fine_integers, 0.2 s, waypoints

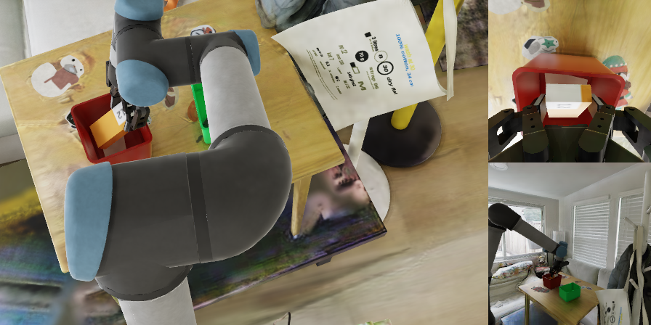R 537 145 637, -12 27 -95, -96 -28 3, 51. Camera -111 68 1744, 40 -10 -91, -25 -97 0
53706,14497,63734,-23678,17824,3902,5067

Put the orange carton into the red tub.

53624,14443,60568,-23719,17807,4013,2962
